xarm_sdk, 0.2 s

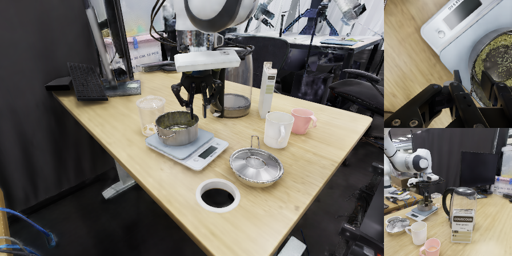R 592 164 92, -1 -2 -100, 53 85 -2, 32. Camera 202 527 344, 66 -57 -49, -67 -74 -3
arm.set_servo_cartesian([592.2, 163.6, 92.2, -178.9, -0.1, 148.0])
arm.set_gripper_position(307)

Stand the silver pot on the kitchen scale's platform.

arm.set_servo_cartesian([583.2, 165.1, 135.8, -179.8, 0.0, 148.1])
arm.set_gripper_position(302)
